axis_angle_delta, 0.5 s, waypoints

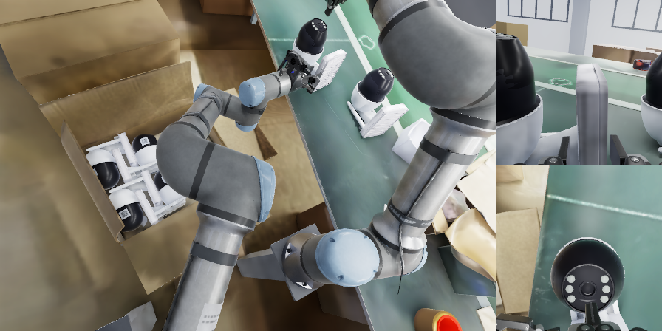R 665 -626 228, 0 0 -100, 3 -100 0, 0. L 541 -576 93, 17 -97 -16, -97 -19 13, 38. Camera 123 54 727, 25 -36 -90, -41 -88 24

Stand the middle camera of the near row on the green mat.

right position: 0.0 0.0 0.6; rotation: -0.08 -0.37 -0.92 0.3
left position: -0.1 0.7 0.4; rotation: 0.34 -0.11 -0.93 0.1; gripper: 3.9
